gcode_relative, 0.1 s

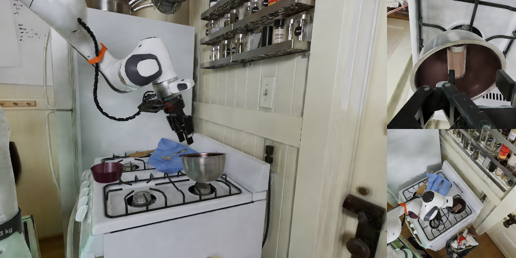R 526 -59 175, 35 -11 -93, 15 99 -6, 54. Camera 62 -640 340, 64 75 -16, 76 -65 4

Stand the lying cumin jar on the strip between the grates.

G91 G1 X2.3 Y-2.2 Z0.2 A-0.2 B-0.1 C-0.1 S53.8
